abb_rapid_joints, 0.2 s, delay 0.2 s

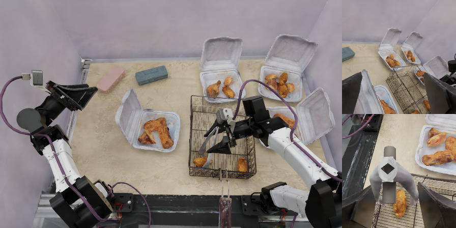R joints 20 68 45 -30 -71 -48, 177 -78 202, -15 95 -26, 99 14 -7, 59. L joints 39 61 43 46 74 -63, 292 316 377, 80 -59 13, -54 -62 57, 87. Camera -157 3 986, 50 6 -87, 3 -100 -5
T_ROB_R: MoveAbsJ [19.7,67.8,45.1,-29.9,-71.5,-47.7], vmax, fine, tool0;
T_ROB_R: g_MoveTo 58.6;
T_ROB_L: MoveAbsJ [39.0,60.7,43.3,45.8,73.9,-62.7], vmax, fine, tool0;
T_ROB_L: g_MoveTo 87.0;

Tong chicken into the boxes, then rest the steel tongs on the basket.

T_ROB_R: MoveAbsJ [19.6,67.4,44.0,-27.9,-69.5,-46.4], vmax, fine, tool0;
T_ROB_R: g_MoveTo 55.1;
T_ROB_L: g_MoveTo 88.0;
